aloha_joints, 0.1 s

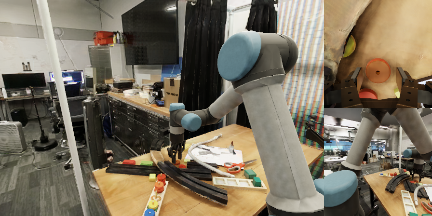R joints -197 -64 106 -132 -90 -25, 593 -45 29, 0 0 -100, 14 -99 0, 46. Camera 31 547 524, 73 -64 -25, -66 -75 -2
[-3.444, -1.109, 1.844, -2.304, -1.571, -0.441, 0.54]

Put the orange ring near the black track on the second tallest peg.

[-3.442, -1.104, 1.849, -2.314, -1.571, -0.438, 0.54]
